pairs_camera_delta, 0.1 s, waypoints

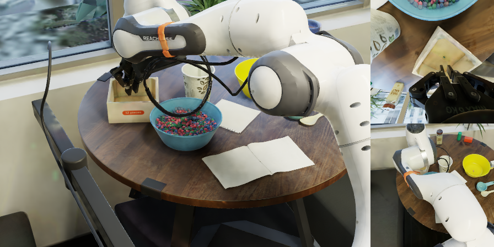R -140 -91 1397, -17 66 73, -80 34 -49, 16. Camera 759, 0 -83 -55

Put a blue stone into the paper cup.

position x=+18 y=-14 z=-44 rotation rx=-0.5 ry=-13.9 rz=-8.3 grip=-1
